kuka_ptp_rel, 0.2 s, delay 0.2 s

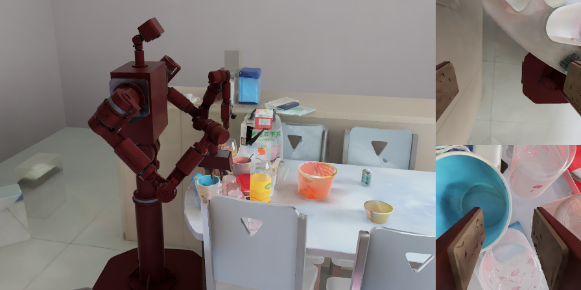R joints 135 -84 -110 -96 47 119 -37, 346 -130 129, 7 40 -91, 98 -18 -1, 31. L joints 43 73 -65 -112 -52 140 -52, 337 407 172, 1 -2 -100, 0 -100 2, 74. Camera 530 -1837 897, -10 93 -34, 99 11 0

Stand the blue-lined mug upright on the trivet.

R: PTP_REL {A1 -1.25, A2 -0.29, A3 -1.38, A4 1.13, A5 -1.18, A6 -2.60, A7 -0.70}
R: GRIP(30.2)
